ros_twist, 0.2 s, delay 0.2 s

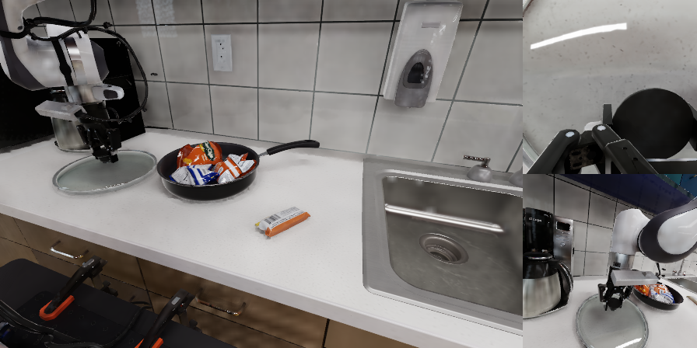R 496 346 46, 0 0 -100, 3 100 0, 58. Camera 9 -328 361, 83 31 -47, 35 -94 0

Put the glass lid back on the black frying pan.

twist: {linear: {x: -0.001, y: -0.005, z: 0.149}, angular: {x: 0.00, y: 0.00, z: 0.00}}
gripper: {position: 0.018}
